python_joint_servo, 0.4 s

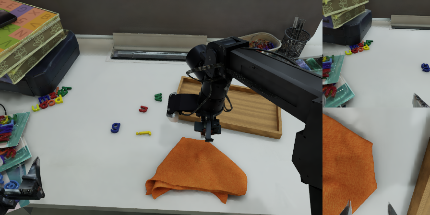R joints 27 123 108 -69 -1 -59, 392 -109 73, 5 4 -100, 99 -9 4, 35. L joints 1 3 0 -6 -2 0, 242 301 132, 98 1 -18, 2 -100 2, 88. Camera -28 -14 617, 67 2 -74, 4 -100 0
right.servo_j([0.463, 2.153, 1.879, -1.207, -0.018, -1.029])
right.gripper.move(0.035)
left.servo_j([0.009, 0.047, 0.001, -0.108, -0.043, -0.009])
left.gripper.move(0.088)

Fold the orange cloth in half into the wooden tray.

right.servo_j([0.486, 2.268, 2.058, -1.356, 0.007, -1.061])
right.gripper.move(0.034)
